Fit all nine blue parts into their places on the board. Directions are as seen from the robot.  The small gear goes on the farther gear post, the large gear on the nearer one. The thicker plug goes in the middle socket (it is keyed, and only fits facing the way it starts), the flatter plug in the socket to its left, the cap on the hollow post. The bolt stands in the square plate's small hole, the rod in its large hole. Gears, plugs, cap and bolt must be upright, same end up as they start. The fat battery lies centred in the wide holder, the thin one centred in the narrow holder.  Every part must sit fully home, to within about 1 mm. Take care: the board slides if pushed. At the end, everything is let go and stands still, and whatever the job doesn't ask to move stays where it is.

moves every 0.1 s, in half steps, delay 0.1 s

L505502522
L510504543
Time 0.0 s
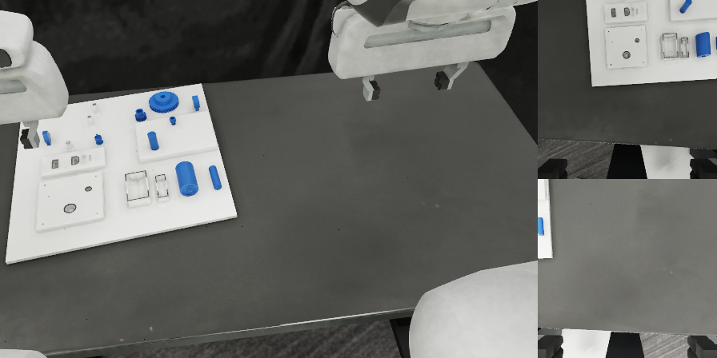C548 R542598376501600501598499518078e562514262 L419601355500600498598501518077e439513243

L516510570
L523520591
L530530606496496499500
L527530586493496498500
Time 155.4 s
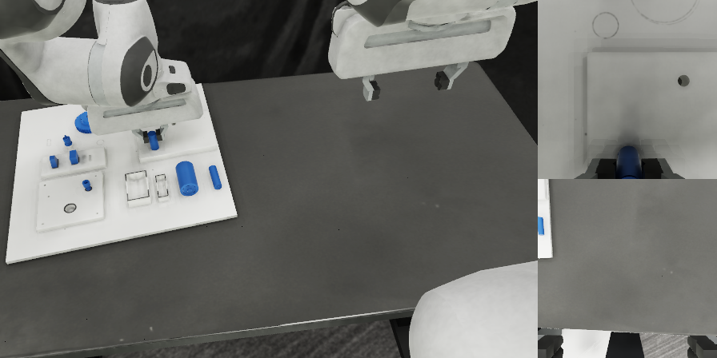C548 R542598376501600501598499518078e562514262 L444665426500600501597500524015e436538337

L490406482
L471418461497500499500
L453438437493500498500
L439460413491500497500
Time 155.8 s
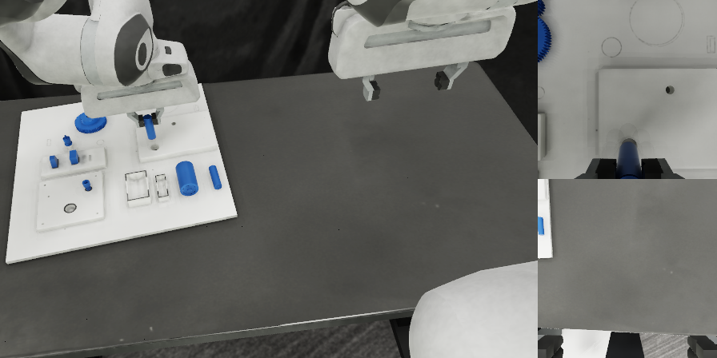C548 R542598376501600501598499518078e562514262 L442656427500600501597500524015e436533334

L430472398491498497500
L449478413491498497500
L451474413493498498500
L453472410493500498500
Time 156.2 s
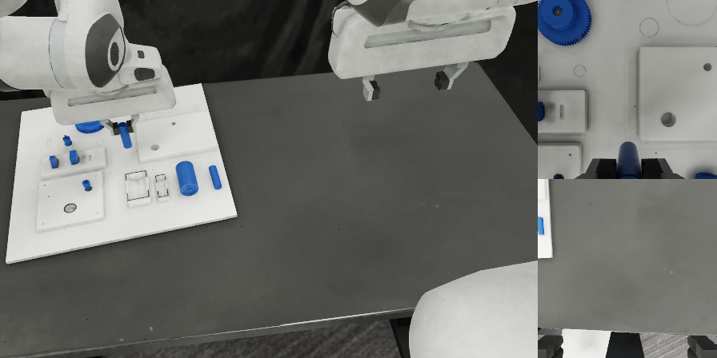C548 R542598376501600501598499518078e562514262 L432654417500600497597501524015e432528328

L463474424495500497500
L457472417494500495500
L449472411494500495500
L459474425
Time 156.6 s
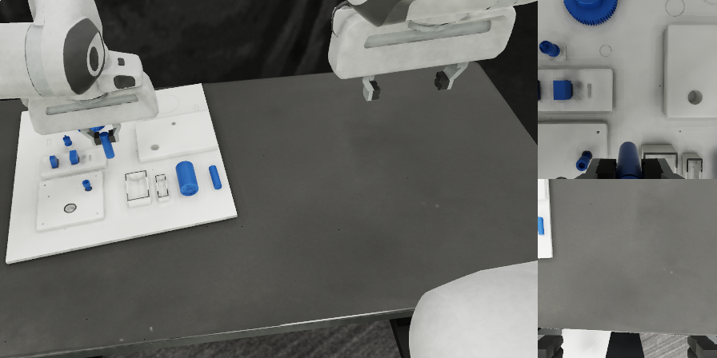C548 R542598376501600501598499518078e562514262 L427653411501600495597501524015e430525325

L455476418495498497500
L453478410493498498500
L465482423
L462490420495500497500
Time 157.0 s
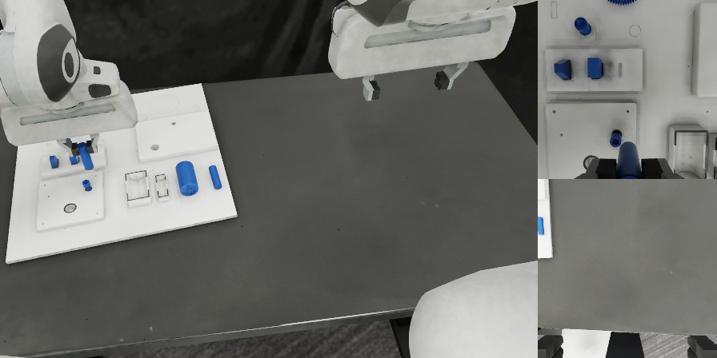C548 R542598376501600501598499518078e562514262 L419652403501600492597501524015e428522321

L463498424495500497500
L467500429
L477512442
L487518454
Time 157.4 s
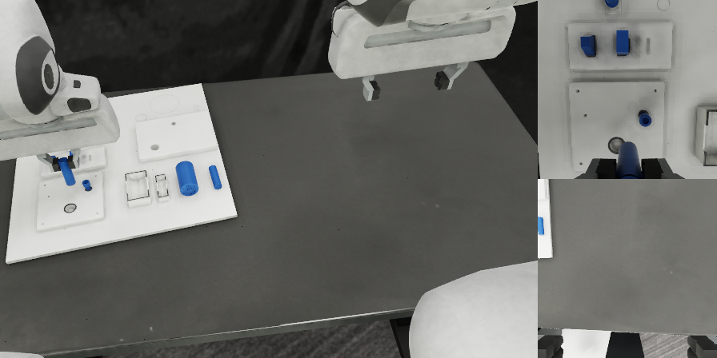C548 R542598376501600501598499518078e562514262 L413654396501599489597501524015e427521318

L494520462
L497522470
L496520474
L497522478
